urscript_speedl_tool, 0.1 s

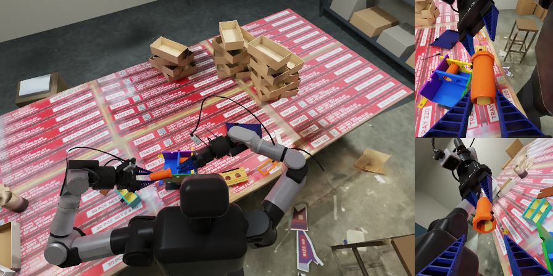R -143 926 455, -90 7 -42, -25 72 65, 62. L -252 922 415, 84 48 24, 29 -3 -96, 38. Camera 1220, -2 83 55, 100 3 0

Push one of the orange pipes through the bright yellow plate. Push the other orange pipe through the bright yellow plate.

speedl(in_tool([0.004, 0.003, 0.057, 0.00, 0.02, 0.07]), a=5) # right
rq_move(102) # right
speedl(in_tool([0.000, 0.000, 0.000, 0.00, 0.00, 0.00]), a=5) # left
rq_move(255) # left
